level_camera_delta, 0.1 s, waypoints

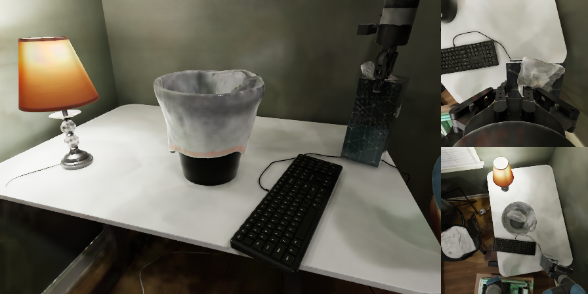R 456 183 771, 1 100 0, 66 -1 75, 32. Camera 433, 0 44 90, 100 0 0

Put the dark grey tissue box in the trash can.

R499503500500500501468
